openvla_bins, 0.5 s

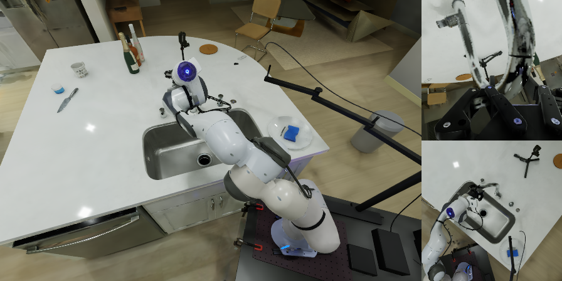R -167 -323 1005, -24 -23 94, -96 -10 -27, 52. Camera 978, 0 -60 -80

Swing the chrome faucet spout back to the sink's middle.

175 121 131 121 135 62 149
